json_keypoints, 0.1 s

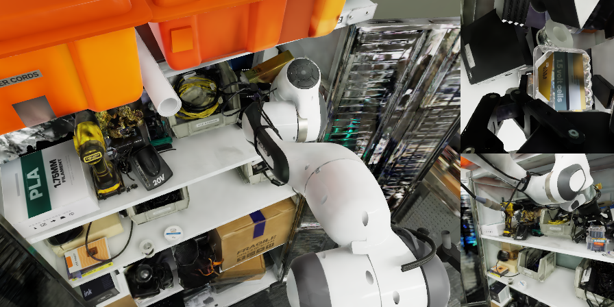R 778 -211 397, 55 -19 -82, 2 -97 24, 77. Camera 95 214 1150, 58 -24 -78, -37 -93 1
{"arm": {"points": [712.1, -188.6, 494.8, 776.4, -164.3, 385.2, 778.7, -258.2, 408.4]}}

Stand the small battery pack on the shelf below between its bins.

{"arm": {"points": [713.3, -190.3, 494.7, 778.4, -185.9, 390.1, 779.7, -240.2, 403.7]}}
